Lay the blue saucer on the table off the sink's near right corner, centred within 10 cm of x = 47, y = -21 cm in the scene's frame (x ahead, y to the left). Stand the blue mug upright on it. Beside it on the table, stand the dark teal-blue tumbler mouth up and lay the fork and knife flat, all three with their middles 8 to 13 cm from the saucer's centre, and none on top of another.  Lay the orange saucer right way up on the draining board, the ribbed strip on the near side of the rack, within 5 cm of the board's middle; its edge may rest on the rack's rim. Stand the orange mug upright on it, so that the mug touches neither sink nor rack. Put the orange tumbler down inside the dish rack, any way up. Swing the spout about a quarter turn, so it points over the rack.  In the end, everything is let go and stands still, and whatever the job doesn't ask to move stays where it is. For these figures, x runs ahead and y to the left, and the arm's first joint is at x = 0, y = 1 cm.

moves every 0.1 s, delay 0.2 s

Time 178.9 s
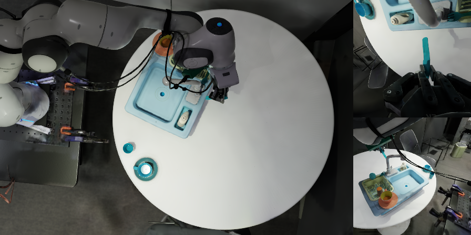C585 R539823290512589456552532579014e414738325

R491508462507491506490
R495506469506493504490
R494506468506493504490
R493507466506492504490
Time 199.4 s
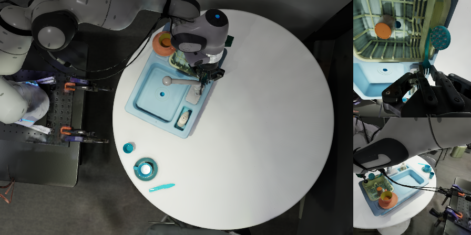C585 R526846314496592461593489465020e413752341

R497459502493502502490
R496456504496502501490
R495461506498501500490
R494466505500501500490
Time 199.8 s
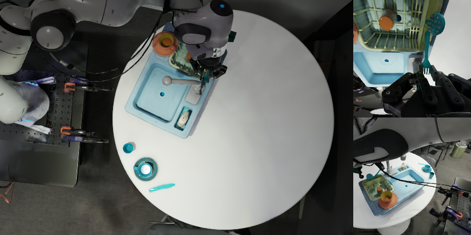C585 R526835314493590456593490465020e412751341

R499472503503498501490
R504477501506495502490
R512479494508492503490
R519481488510490503490
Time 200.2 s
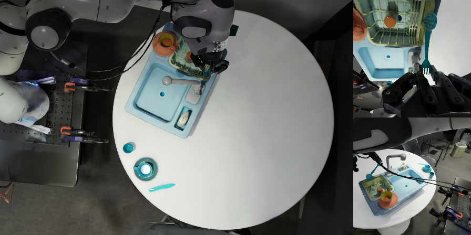C585 R527827316495590458594489467020e412748339

R520486478512489504490
R518490472514489504490
R510494465514489504490
R503497463513489503490
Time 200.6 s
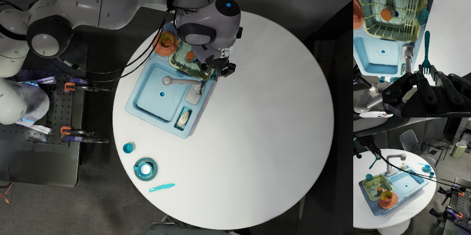C585 R533821308498593464597493476020e414746334

R499498466512490502490
R493502467512490501490
R487506467512491501490
R483508465512491501490
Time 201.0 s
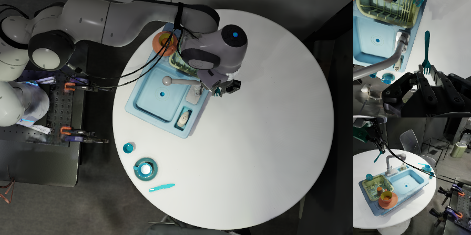C585 R535819294498596472599498485020e417744326

R484508476510493501490
R482509477510494501490
R481510476510493500490
R478512470510493500490
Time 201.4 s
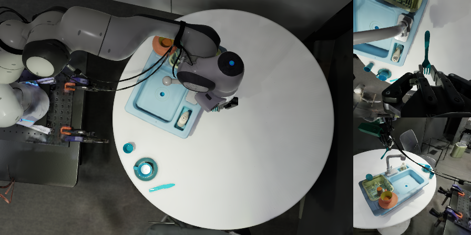C585 R532820282498598478600500491020e416739321

R481510477509495500490
R479511476509495500490
R479512475510494500490
R476514471510493499490
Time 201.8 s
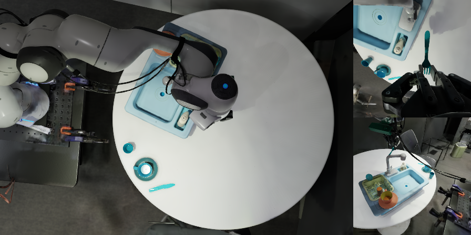C585 R527822272498599483600502497020e415736317

R480512478509495499490
R479513477509495499490
R478514477509495499490
R476516472509494499490
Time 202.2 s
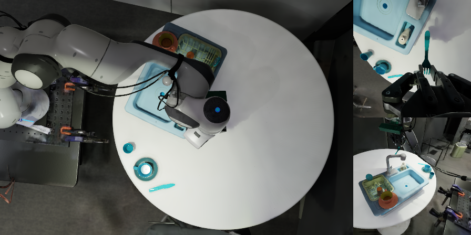C585 R522824262498599489600503502020e414733313

R480514479507495499490
R479516478508495499490
R478518478508495499490
R476521474508495499490
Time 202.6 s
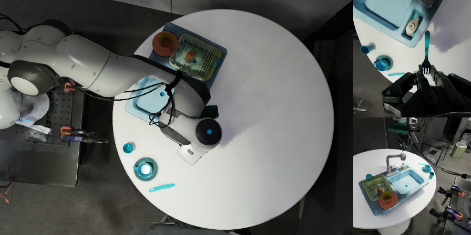C585 R516828253497600493600503507020e414732308

R480517479507496499490
R480519479507496498490
R480521479507495498490
R477525476508495498490
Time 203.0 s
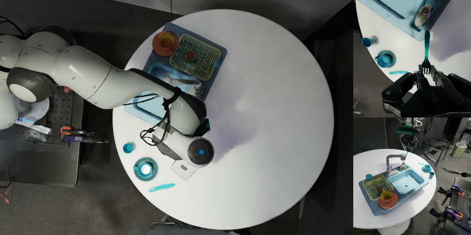C585 R510833244496600498599504512020e414731304

R481521481507496498490
R481525480506496499490
R482529480506496499490
R481535478506495499490
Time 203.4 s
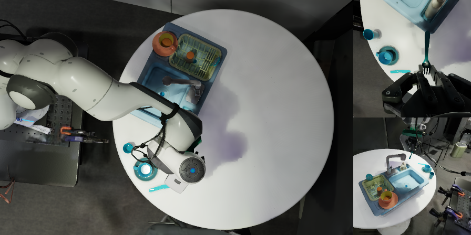C585 R505838236496600504599503517020e415732299

R485531482505496499490
R486536482504496499490
R488540483505496499490
R487546482505496499490
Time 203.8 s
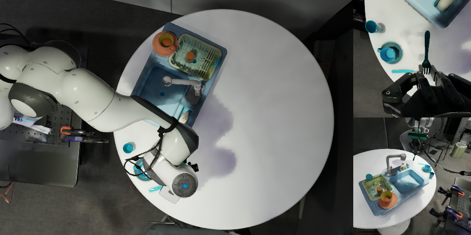C585 R500845231496600509598502522020e417734295

R489539485504497500490
R492542486503497500490
R496542490503497499490
R499543491503497499490
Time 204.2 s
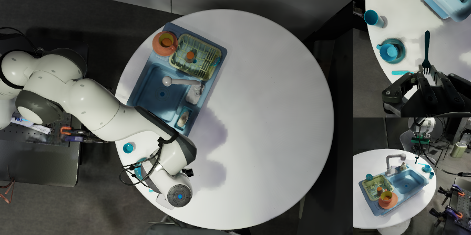C585 R496856227495599513597502525020e420738291

R500536491502497499490
R501533491
R502529493
R503526494
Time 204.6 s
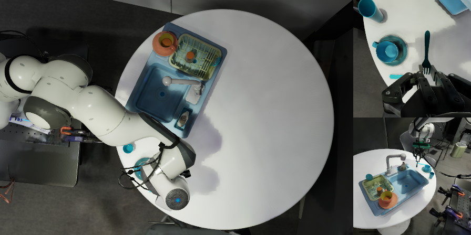C585 R494865226494599516596501529020e422742289

R503523495501500499490
R502521494
R502517493
R502517493
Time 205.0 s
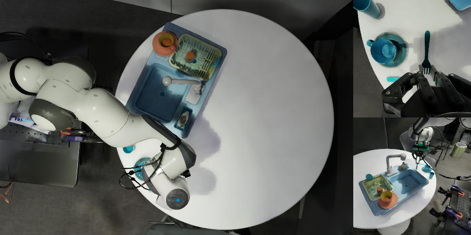C585 R494870226494598517596501529020e424745288

R502517494
R502518495
R502517495
R502515494
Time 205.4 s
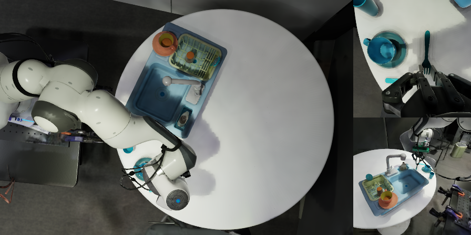C585 R494873226494598517596501529020e425747287

R502512494
R501510494
R501509494
R501508495
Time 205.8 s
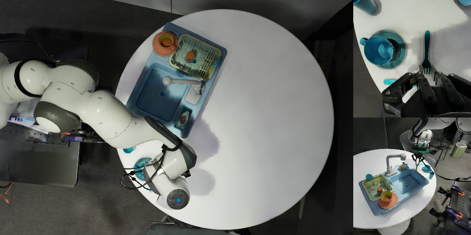C585 R495875226494598517596501529020e425748287

R501508495
R500506497
R501503498
hold
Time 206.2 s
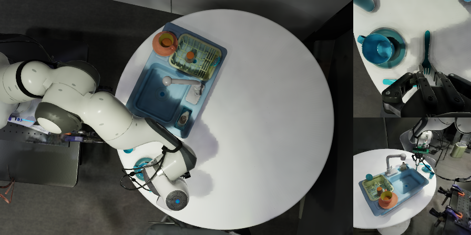C585 R495877225495598517596500529020e426749286

hold
hold
hold
hold
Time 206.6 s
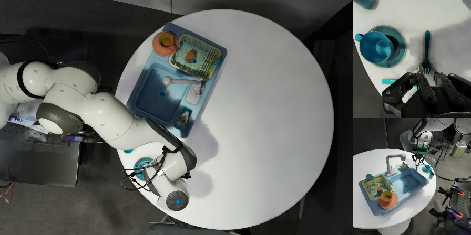C585 R495877224495598517596500529020e426749286

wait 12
R499499501500500501540
R499499501500500501540
R499499501500500501540
R499499501500500501531
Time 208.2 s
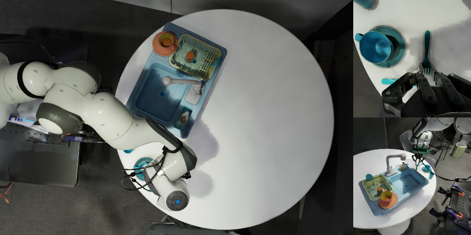C585 R495877224495598517596500529028e426749286

R499499501500500501523
R499499501500500501515
R499499501500500501506
hold
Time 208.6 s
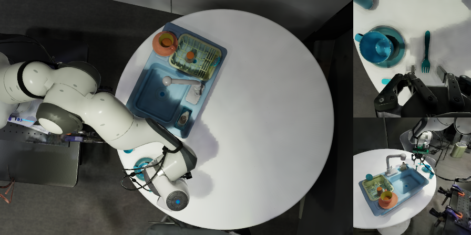C585 R495877224495598517596500529060e426749286

hold
hold
hold
hold
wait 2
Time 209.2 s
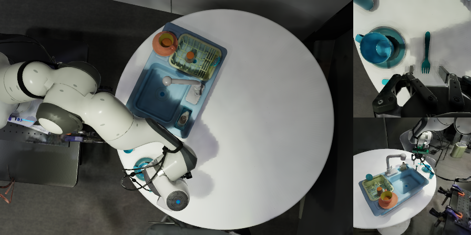C585 R495877225495598517596500529060e426749286

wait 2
R499492500
R499484500
R500473500500499499500
R500465501
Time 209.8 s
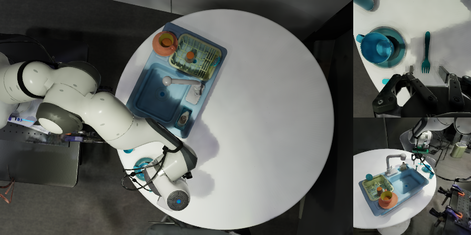C585 R495876224494598517596501529060e426749286

R499462504500495498500
R497464508499493498500
R496459517499488497500
R494455525498484496500
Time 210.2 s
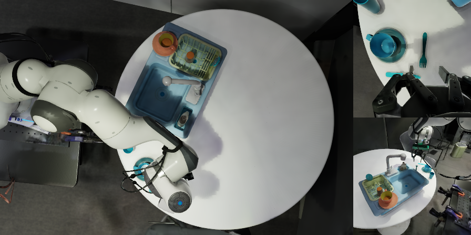C585 R497865224494599515595500532060e423744288

R493446536498480494500
R492440543499478493500
R491437549499477493500
R490438552499477492500
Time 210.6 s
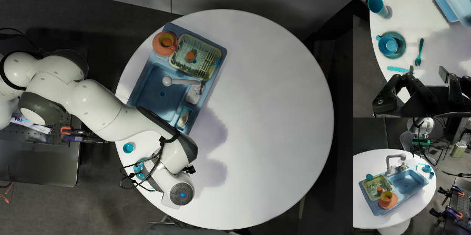C585 R498851231495599511589500546060e417734293

R489441555499477492500
R489444557499477492500
R490447559499477492500
R490449560499477492500
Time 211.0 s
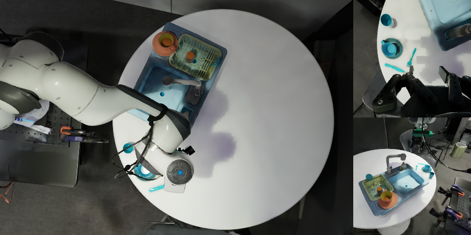C585 R498832246497600507577498564060e404722298

R491452561499478491500
R491453563499478491500
R491456565499479491500
R491458568499478491500
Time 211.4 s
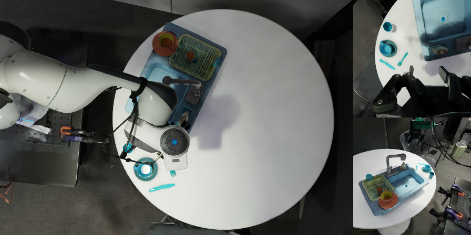C585 R497816263500600503560497580060e389712299

R491466564500480492500
R492472559500482492500
R492477553500484493500
R493486538500488494500
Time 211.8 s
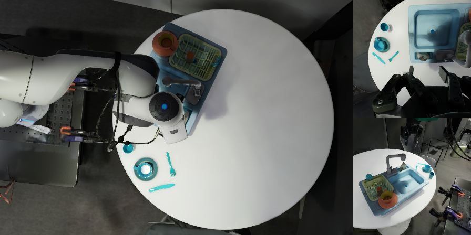C585 R495803281506600501543497590060e377707295

R494489539500487495500
R494492542500485494500
R495492545500484494500
R495497547500482494500
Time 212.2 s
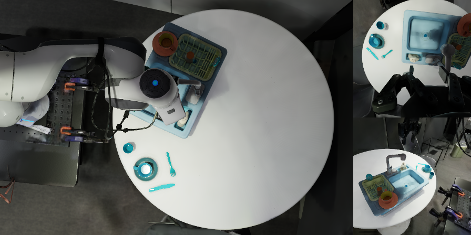C585 R494798291509600500532497595060e371706293

R495502546499481493500
R496510536499481493500
R496516528499482494500
R497524518500485495500
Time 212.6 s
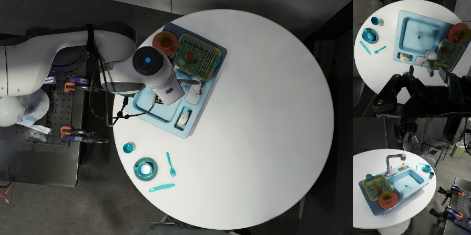C585 R493797304513599499518499598060e368705292

R498528511501488496500
R499532508501491496500
R500535506501493497500
R502532505501494497500
